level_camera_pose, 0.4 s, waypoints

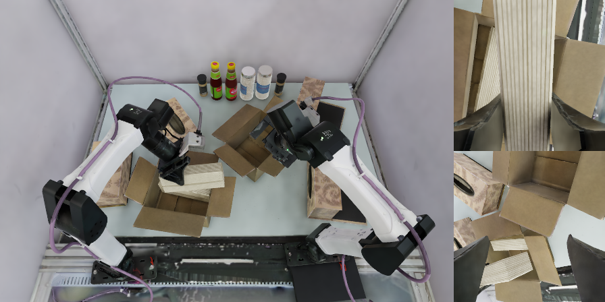R 105 665 411, -13 76 63, 73 51 -45, 84. L -139 746 350, 60 77 -21, 5 -30 -95, 42. Camera 951, -1 86 50, 100 1 0
R526666353487576563573551455084 L465686338560577479505470405042

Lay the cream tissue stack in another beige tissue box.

R528667352490577563574548453085 L484684342578558479519445419032
